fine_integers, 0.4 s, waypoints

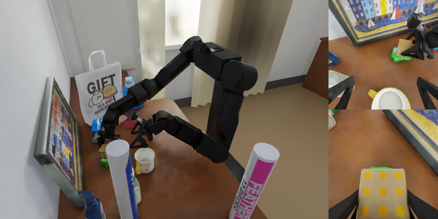R 736 41 65, 35 61 -71, 86 -50 0, 52. L 613 156 203, 78 -20 -59, -30 -95 -7, 98. Base. Camera 734 831 826, -31 -76 -56, -93 38 0
73592,4144,6511,-22507,-12912,-9267,5233,61329,15618,20275,26938,-4594,13842,9846,0,0,0

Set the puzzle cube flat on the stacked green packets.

73470,4532,6574,-22454,-12934,-9239,1161,61333,15623,20287,26942,-4598,13842,10000,0,0,-7
